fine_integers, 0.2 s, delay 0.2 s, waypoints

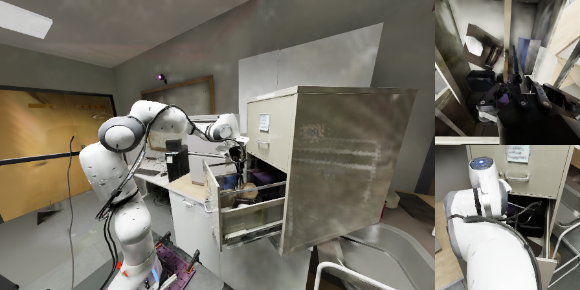R 500 -251 348, 17 -15 -97, 66 75 0, 35. Camera -182 -539 686, 82 53 -23, 53 -84 -4
49977,-25126,34839,10353,27365,-1116,3475

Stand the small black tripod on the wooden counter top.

49604,-25067,34143,10439,27296,-1167,0
